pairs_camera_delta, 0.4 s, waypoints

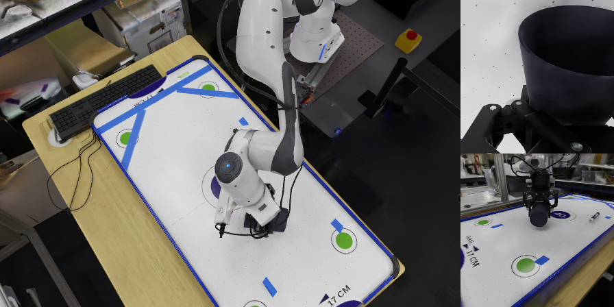R 123 193 1111, 36 47 80, 19 -88 43, 78. Camera 1210, 0 -46 -89

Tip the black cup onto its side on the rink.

position x=-4 y=+11 z=+12 rotation rx=-0.7 ry=-0.8 rz=+0.9 grip=-40
